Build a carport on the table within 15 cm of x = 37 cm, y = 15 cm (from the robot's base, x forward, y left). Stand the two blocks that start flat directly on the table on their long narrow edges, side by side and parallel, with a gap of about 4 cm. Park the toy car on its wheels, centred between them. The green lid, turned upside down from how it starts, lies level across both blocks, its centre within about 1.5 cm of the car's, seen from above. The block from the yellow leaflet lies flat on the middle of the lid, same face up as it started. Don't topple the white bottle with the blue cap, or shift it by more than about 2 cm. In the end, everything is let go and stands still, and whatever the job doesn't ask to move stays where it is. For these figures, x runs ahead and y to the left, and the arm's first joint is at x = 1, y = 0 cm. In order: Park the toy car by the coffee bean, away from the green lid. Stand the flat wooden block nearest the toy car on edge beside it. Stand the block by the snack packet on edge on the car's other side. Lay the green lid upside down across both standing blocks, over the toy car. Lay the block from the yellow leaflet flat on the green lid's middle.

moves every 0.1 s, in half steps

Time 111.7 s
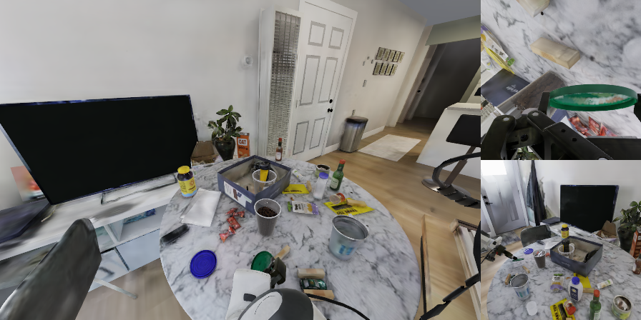C526 R513619312524558578435569469084e583496254

R495476504462418380490
R494474503463418381490
R493476505463418381490
R493476505465418382490
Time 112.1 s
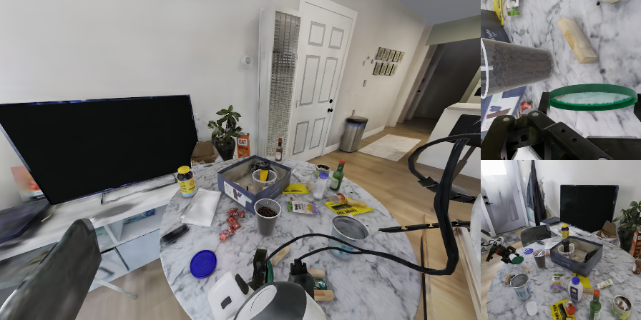C526 R514619312524558577504579439084e582493260

R492476507465418382490
R489476508465416382490
R488476509465416382490
R487476511465418382490
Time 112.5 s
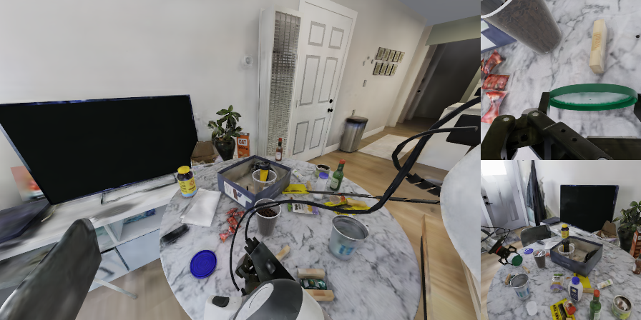C526 R514619311524559577572543445084e581492265

R486476513465418382490
R486486513483446415490
R485494515502472448490
R484504512516490472490
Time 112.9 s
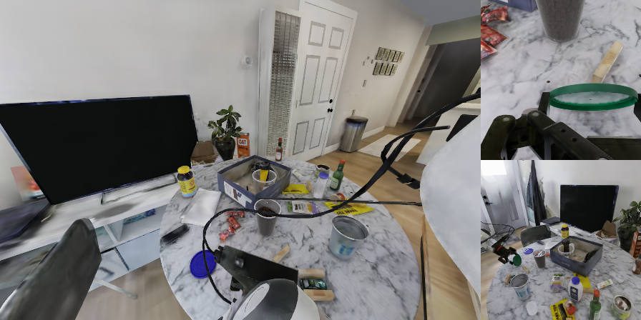C526 R515618312525557578595503468084e580492268

R481516510524498481490
R479516509520500488490
R476510510517500494490e480558495
R476502510514502496490
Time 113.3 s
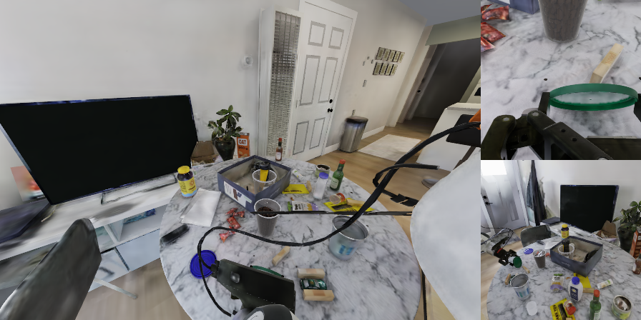C526 R515621312526550583595499470084e578498266

R478500511508504498490
R475506500507504499490
R474510490504504500490
R471520482504504500490
